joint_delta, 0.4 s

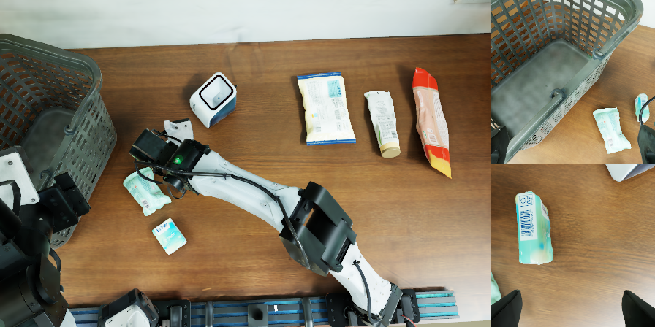R joints 56 130 112 -54 21 43, 338 148 111, 46 6 -88, 18 -98 2, 68. L joints 28 49 80 -69 6 4, 199 339 375, 73 29 -62, 37 -93 0, 89. Camera 15 30 919, 36 -2 -93, -5 -100 0

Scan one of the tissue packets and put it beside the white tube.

R508597641457488449501 L500500500500500500501
